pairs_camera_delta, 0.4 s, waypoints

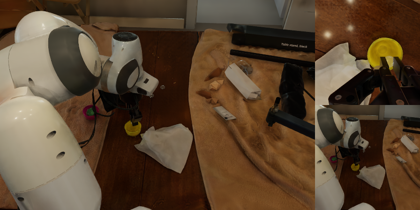R -83 55 1137, 2 72 70, -35 -65 68, 17. Camera 892, -2 -71 -70

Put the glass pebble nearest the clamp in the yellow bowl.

position x=-4 y=+4 z=-9 rotation rx=+0.5 ry=-0.1 rz=-0.1 grip=-17
